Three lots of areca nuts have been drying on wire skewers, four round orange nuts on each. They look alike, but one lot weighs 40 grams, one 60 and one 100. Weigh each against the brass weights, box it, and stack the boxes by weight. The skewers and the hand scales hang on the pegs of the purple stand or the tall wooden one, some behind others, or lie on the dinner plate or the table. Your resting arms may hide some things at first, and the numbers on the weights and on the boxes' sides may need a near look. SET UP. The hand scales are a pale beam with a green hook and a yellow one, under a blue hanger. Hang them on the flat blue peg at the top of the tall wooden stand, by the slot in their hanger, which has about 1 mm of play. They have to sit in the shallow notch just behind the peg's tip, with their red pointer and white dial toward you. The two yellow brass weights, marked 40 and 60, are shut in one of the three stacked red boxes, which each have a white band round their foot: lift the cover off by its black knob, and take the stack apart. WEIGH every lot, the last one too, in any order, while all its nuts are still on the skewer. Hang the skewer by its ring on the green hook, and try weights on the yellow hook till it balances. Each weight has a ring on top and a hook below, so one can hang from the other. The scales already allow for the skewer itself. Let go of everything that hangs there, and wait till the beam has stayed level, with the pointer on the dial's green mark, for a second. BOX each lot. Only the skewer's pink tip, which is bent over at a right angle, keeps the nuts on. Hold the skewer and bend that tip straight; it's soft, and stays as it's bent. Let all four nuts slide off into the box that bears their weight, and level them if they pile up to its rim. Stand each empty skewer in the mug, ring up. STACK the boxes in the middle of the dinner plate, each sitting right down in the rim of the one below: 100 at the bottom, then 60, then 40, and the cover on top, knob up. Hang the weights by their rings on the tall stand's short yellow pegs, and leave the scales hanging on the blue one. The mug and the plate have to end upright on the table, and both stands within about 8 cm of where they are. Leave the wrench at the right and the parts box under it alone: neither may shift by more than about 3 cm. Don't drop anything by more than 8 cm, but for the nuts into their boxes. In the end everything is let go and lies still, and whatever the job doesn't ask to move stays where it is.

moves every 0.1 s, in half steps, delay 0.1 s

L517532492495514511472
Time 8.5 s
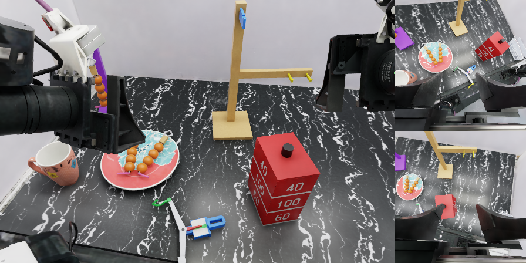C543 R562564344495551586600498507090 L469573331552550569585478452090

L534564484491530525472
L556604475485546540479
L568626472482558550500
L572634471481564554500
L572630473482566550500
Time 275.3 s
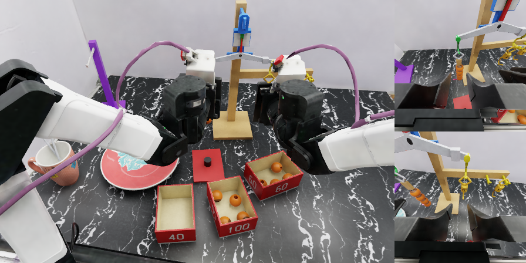C543 R543598390497507600600495504042 L505595389518503598598499482041

hold
hold
hold
hold
hold
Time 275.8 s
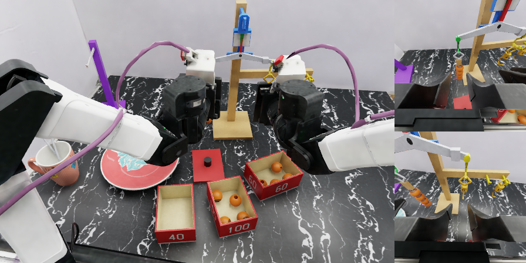C543 R543598390497507600600495504042 L505595389518503598598499482041

hold
hold
hold
L506502519490488501500
L513504540478474501500
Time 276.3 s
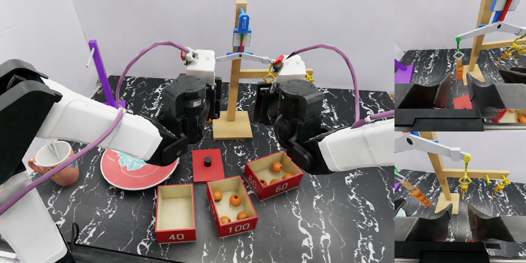C543 R543598390497507600600495504042 L505594390516504599599499484041

L512504554478474501500
L505516555482478500500
L491540543483486504500
L486546545487490504500
L489530537492494503500
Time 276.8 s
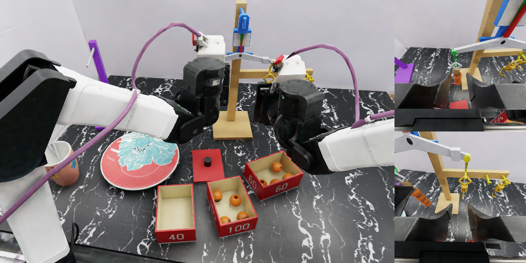C543 R543598390497507600600495504042 L507595397508511599600499492041

L495512526494496497500
L501504512
L503502510
L503502508
L503502510
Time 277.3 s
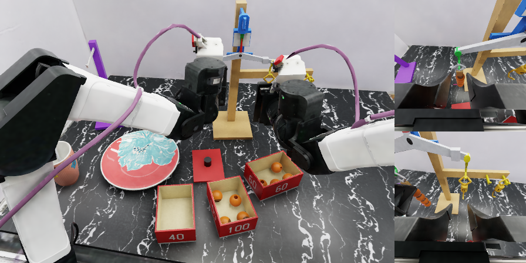C543 R543598390497507600600495504042 L506596399506512599600500494041

L503502508
L501506506
L502510502
L502506500
hold
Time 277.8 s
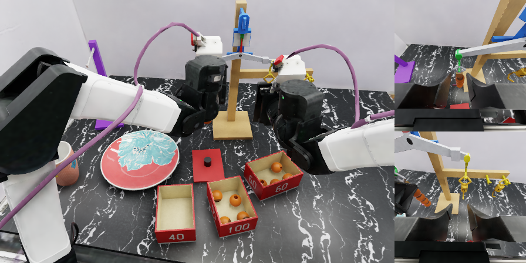C543 R543598390497507600600495504042 L506596400505514599600498495041

hold
hold
hold
hold
L500498500502500500460
L500496500502500500460
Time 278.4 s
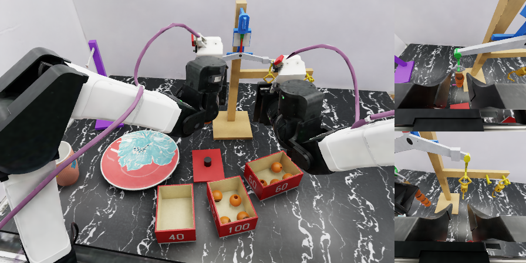C543 R543598390497507600600495504042 L507597400506514599600498494022

L500498500502500500471
L500498500502500500486
L500498500502500500486
L500496500502500500486
hold
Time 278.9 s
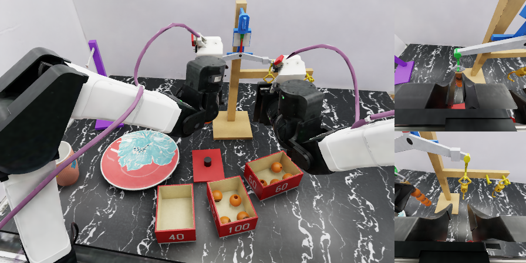C543 R543598390497507600600495504042 L507596400506513599600498494015

hold
L494488497
L492476497
L489464495
L487452492
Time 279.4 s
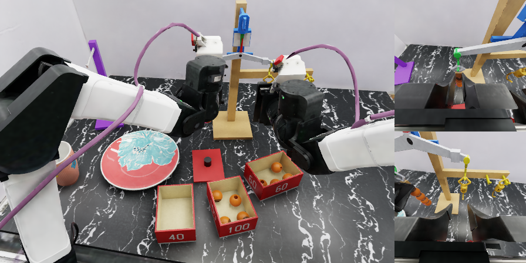C543 R543598390497507600600495504042 L506596400506514599600499494015

L489446489
L494442487
L496448487
L496456485
L497458477
